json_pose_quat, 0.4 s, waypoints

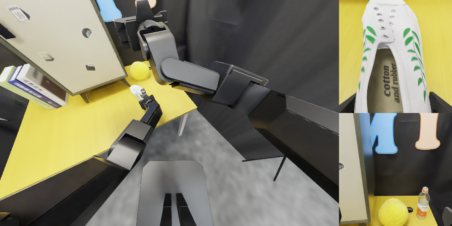R 622 118 487, 91 41 -1, 41 -91 0, 100. L 681 207 32, 73 47 -50, 55 -84 1, 65. Base. Camera 220 26 601, 51 0 -86, -2 -100 -1
{"right": {"position": [0.622, 0.118, 0.487], "rotation": [0.147, -0.693, -0.150, -0.690], "gripper": 0.100}, "left": {"position": [0.681, 0.207, 0.032], "rotation": [0.139, -0.829, -0.249, -0.481], "gripper": 0.065}, "base": [0.000, 0.000, 0.000]}

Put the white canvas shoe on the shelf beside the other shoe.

{"right": {"gripper": 0.099}, "left": {"position": [0.635, 0.217, 0.072], "rotation": [0.145, -0.844, -0.245, -0.455], "gripper": 0.024}, "base": [0.000, 0.000, -0.001]}
